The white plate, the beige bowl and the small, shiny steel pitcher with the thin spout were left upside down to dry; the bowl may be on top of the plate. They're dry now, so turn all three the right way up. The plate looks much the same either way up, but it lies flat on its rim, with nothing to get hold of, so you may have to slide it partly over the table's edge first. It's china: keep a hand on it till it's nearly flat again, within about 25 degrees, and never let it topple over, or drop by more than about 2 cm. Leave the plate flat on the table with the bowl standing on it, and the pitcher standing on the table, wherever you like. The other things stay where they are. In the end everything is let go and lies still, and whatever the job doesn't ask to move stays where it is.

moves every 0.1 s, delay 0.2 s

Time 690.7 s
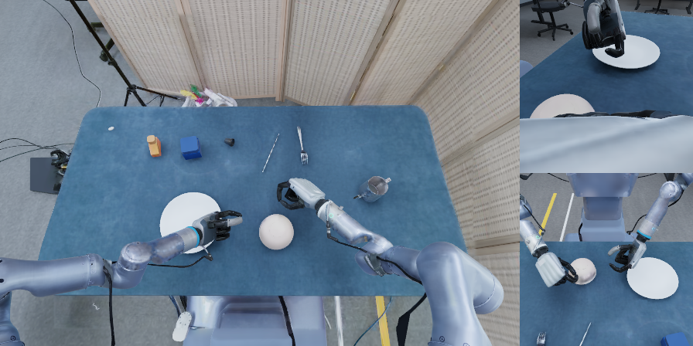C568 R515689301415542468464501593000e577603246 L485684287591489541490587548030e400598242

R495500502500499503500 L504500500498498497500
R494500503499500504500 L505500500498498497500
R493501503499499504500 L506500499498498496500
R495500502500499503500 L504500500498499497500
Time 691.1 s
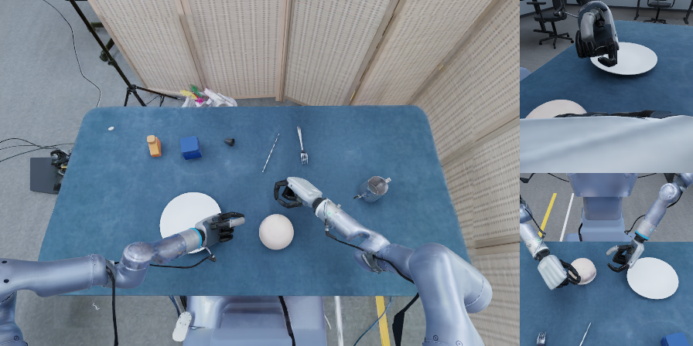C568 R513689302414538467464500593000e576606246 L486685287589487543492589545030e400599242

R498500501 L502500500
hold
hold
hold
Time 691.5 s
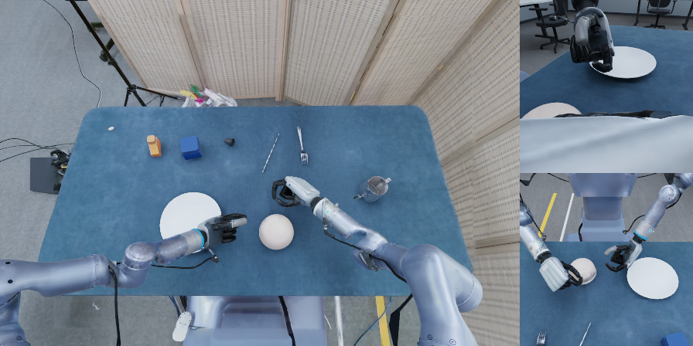C568 R511689302413535466464500593000e574608246 L487685287588485544494590542030e400601242

hold
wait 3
R500498498501500497514
R501498496502500494508
R502494494504500490517
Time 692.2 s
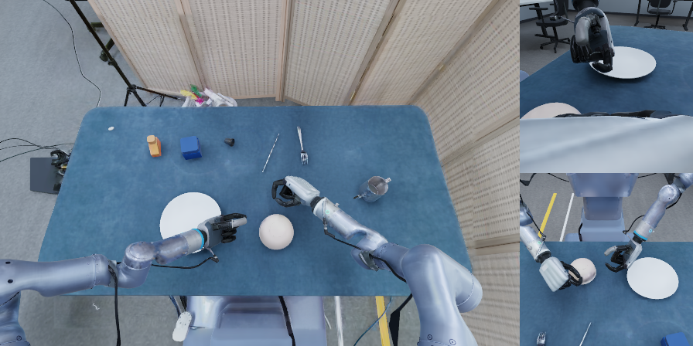C568 R511689302413536466463500593001e575607246 L487685287588485544494590543030e400601242

R504492492506500486515
R503490491506500486525
R504491491507500485520
R503491491507500484527
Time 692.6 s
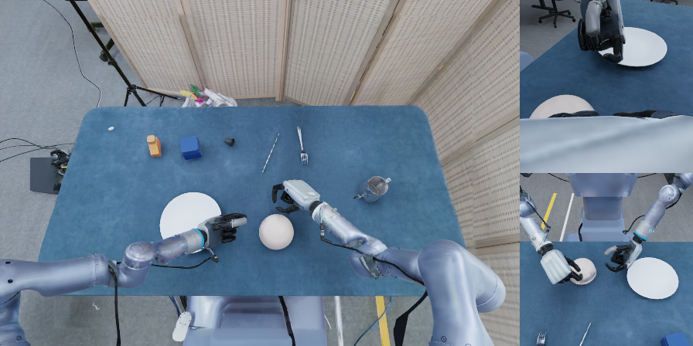C568 R512688298422554468461499592019e576600247 L487685287588485544494590543030e400601242

R504491491507501484520
R504492490507500484524
R504494490507500484518
R503497490507500484512
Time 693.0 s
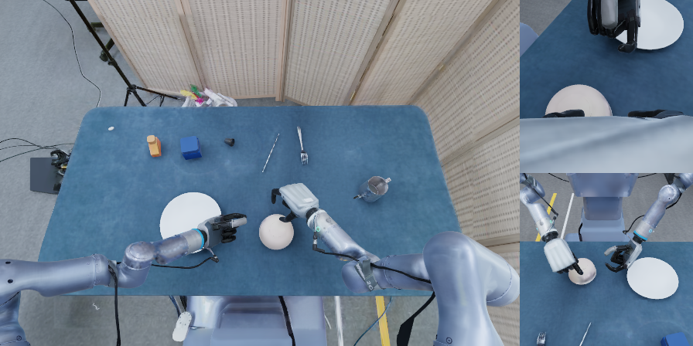C568 R514685293439575474459499591050e573591250 L487685287588485544494590543030e400601242

R503501489507500484507
R503504487507499484505
R503504487507499484500
R503504488507500484500
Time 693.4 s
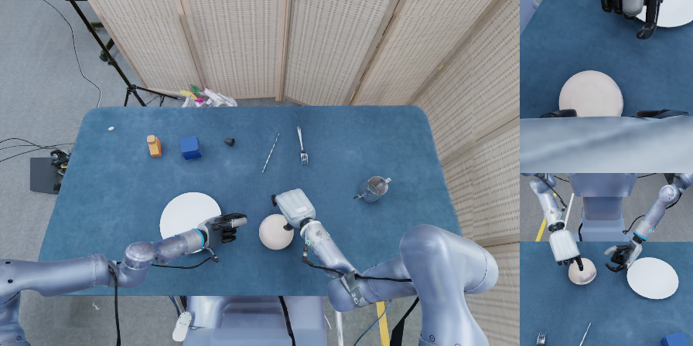C568 R516685289460590483458499591063e564589253 L487685287588485544494590543030e400601242

R502504489506500485500
R500503492504500490500
R500502494504499493500
R501502494504499492500
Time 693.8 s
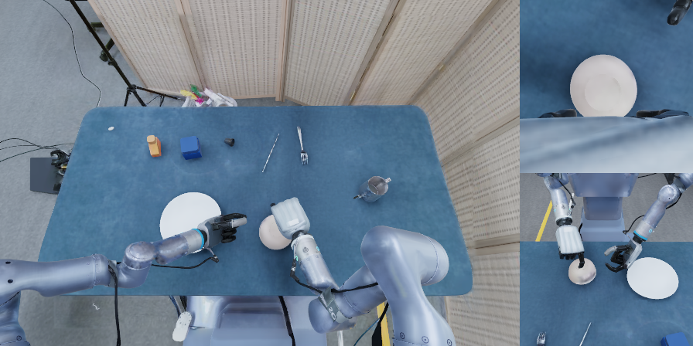C568 R517687284481598491457500590063e553594254 L487685287588485544494590543030e400601242

R501503493503499491500
R500502494503500493500
R500502495503500494500
R501502495503500493500
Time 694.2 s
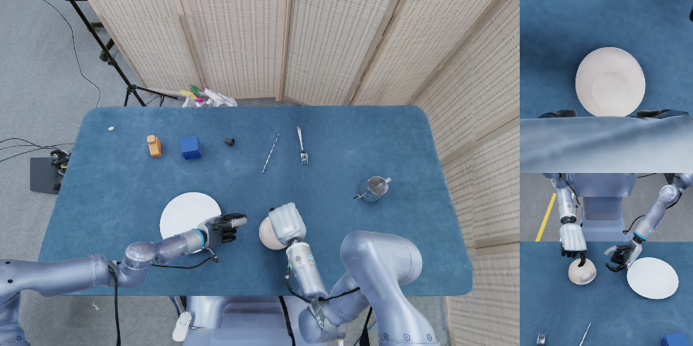C568 R518688282493600496456500590063e547599254 L487685287588485544494590543030e400601242

R500501497502500496500
hold
hold
hold
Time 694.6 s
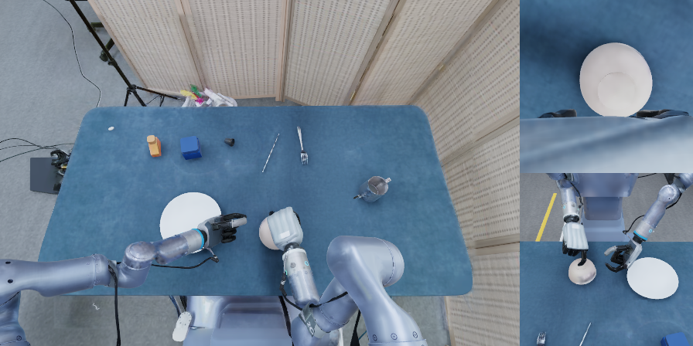C568 R518688280500600500456500590063e543602253 L487685287588485544494590543030e400601242

hold
R494502500
R489506500
R489510499
R492511499
R494509499
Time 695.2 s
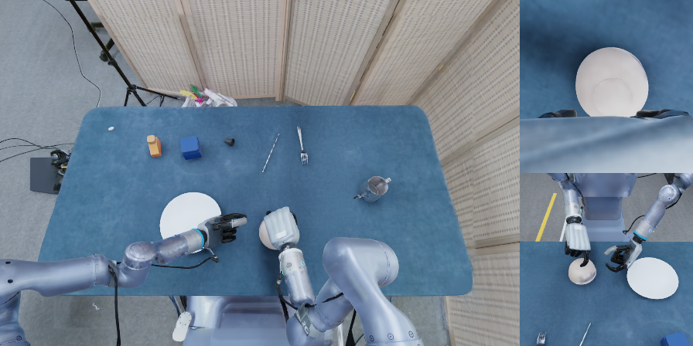C568 R515690280500600500456500590063e541604253 L487685287588485544494590543030e400601242

R496508499
R497507499
R498504499
R499505499
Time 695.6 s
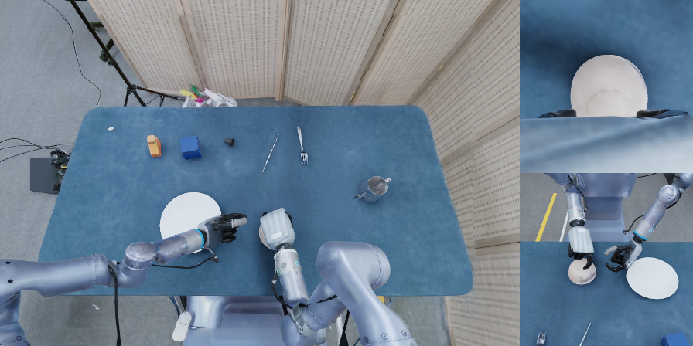C568 R513693280500600500456500590063e540607252 L487685287588485544494590543030e400601242

R500507499
R500508499
R500505499
R500502499
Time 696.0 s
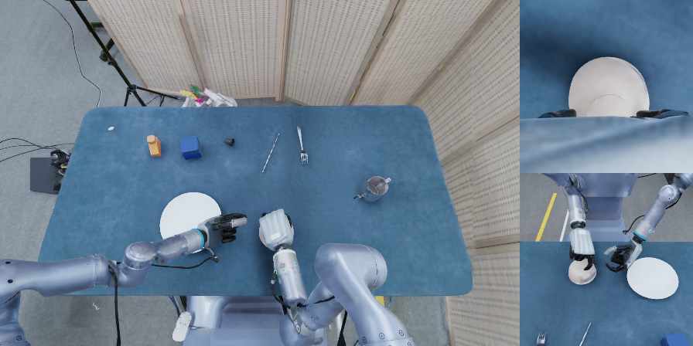C568 R513695280500600500456500590063e539608251 L487685287588485544494590543030e400601242

hold
R501501499500499500460
R501501499500499500460
R501501499499500500460
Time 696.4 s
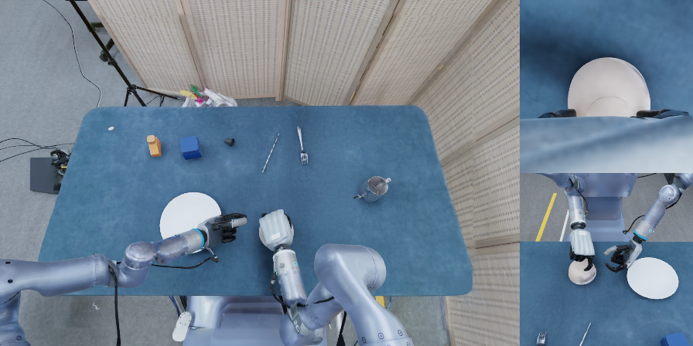C568 R513696280500600500456500590055e539609251 L487685287588485544494590543030e400601242

R500502498499500500460
R500502498499500500460
R500502498
R500502498
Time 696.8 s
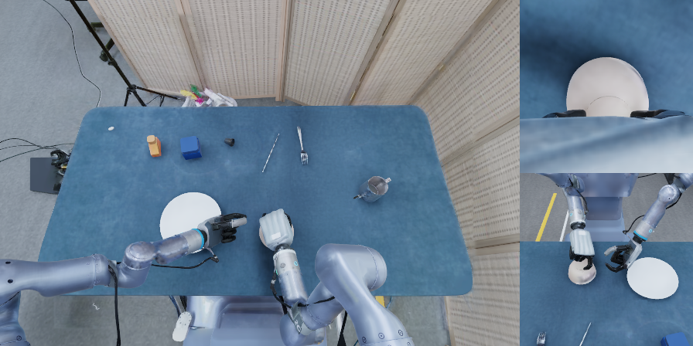C568 R513696280500600501455499590047e540609251 L487685287588485544494590543030e400601242

R500501499
R500501499
R500502498
R500502498
R500502499
R500501499
R500501498
R500502498
R500502499
R500501499
R500501498
R500502498
R501500499
R501498499
R501494501498500503490
R501490505497501506490
R502486513495501511490
R502482518494501516490
R505483520495501516490
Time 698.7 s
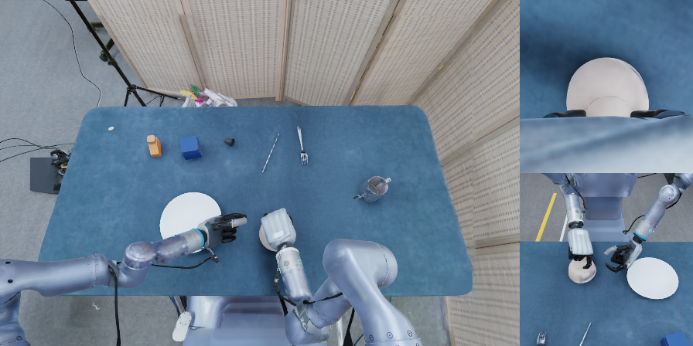C568 R513694280493600495456502590047e544604253 L487685287588485544494590543030e400601242

R505486519494501516490
R505489519494501517490
R505491521494501516490
R505493519494501516490
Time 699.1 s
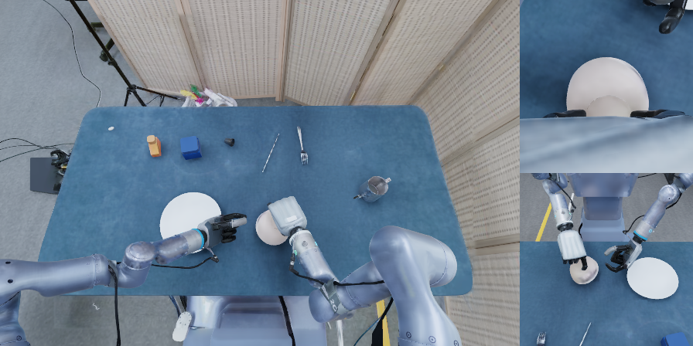C568 R514689286468593484458501591047e559594254 L487685287588485544494590543030e400601242

R503493519495501516490
R502495518495501516490
R501495517495501516490
R500497515495500516490
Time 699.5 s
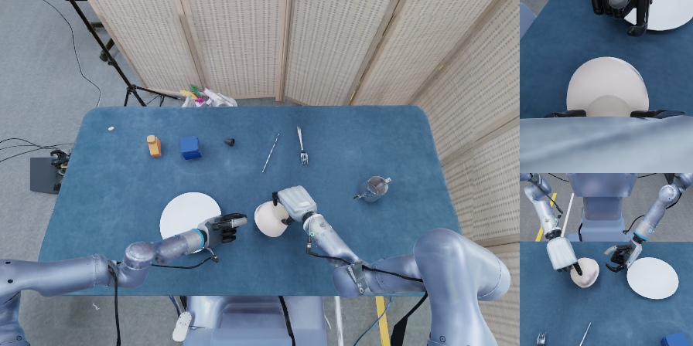C568 R515688293445580475460501592047e572592250 L487685287588485544494590543030e400601242

R498498514495500516490
R497500511495500515490
R496501508496500514490
R497500506498499509490
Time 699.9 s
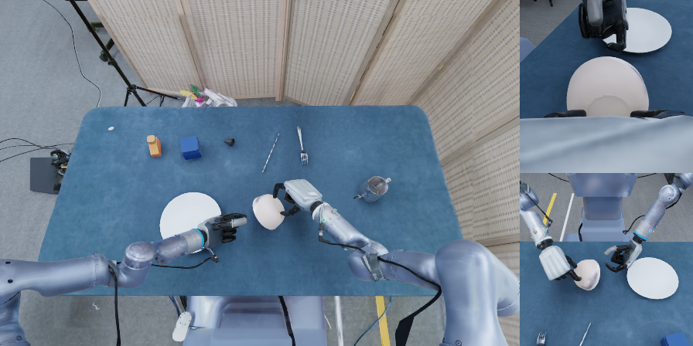C568 R515687299426560469463501593046e580597246 L487685287588485544494590543030e400601242

R496500505499499508490
R494499506498500510490
R495501505498500510490
R496501504499499508490
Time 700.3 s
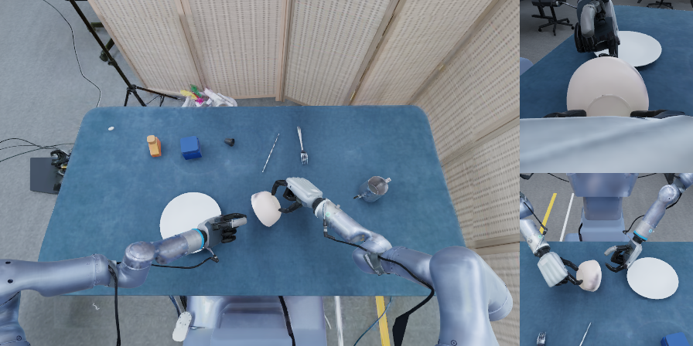C568 R514688301417545467464502593046e580604244 L487685287588485544494590543030e400601242

R496500502500499507490
R497498501501499503490
R498498500
R499497502
